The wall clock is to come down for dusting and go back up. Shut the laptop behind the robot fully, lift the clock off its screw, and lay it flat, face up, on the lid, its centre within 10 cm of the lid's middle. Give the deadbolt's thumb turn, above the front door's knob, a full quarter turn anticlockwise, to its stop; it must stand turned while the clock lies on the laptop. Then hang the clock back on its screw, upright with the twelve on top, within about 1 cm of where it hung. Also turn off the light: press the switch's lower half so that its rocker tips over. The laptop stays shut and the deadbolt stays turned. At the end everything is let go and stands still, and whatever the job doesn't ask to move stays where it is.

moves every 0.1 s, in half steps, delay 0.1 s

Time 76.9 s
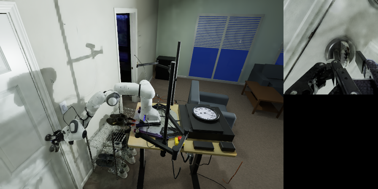C530 R291754484403522508505554416033e433668524

R500500503
R501500501499500499467
R501500501499500499467
R501500501499500499471
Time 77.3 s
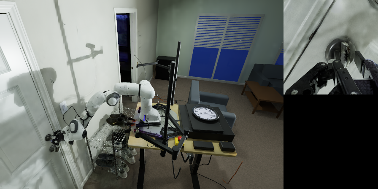C530 R291754484403522508506554416020e433668524

R500500503499500499480
R503502497499500499489
R503502497500500500488
R503502497500500500489
R503502497
R503502497
R503502497
R503502497
R503502497
R503502497
R503502497
R503502497
R503502497
R503502497
R503502497
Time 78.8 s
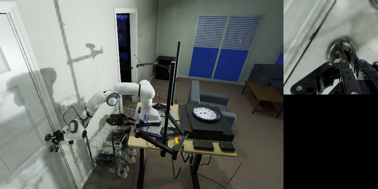C530 R291754485403522508505554416012e433668524

hold
hold
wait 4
R503502497519494497490
R503502497539490495490
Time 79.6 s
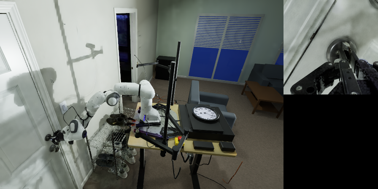C530 R291754485403522508505554416012e433668524

R503502497571482493490
R503502497594478491490
R503502497614474489490
R503502497624472489490
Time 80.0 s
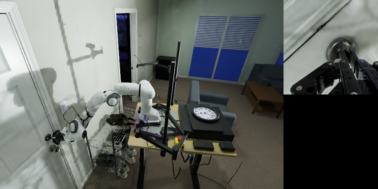C530 R291754485403521508512578439012e433668523

R500502497628470487490
R500502497628470487490
R499502499621472486490
R499502499614474487490
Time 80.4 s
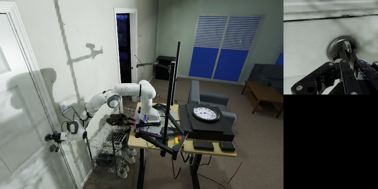C530 R291753485402520508521597509009e434668520

R497502500600478486491
R497502500588480488492
R497502500569484490492
R496502501554488492493
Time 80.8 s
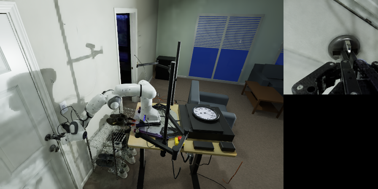C530 R291753484403521508522581555008e435668518

R496502501537492494493
R496500501529492496492
R494500500520494495491
R494500500513496496491
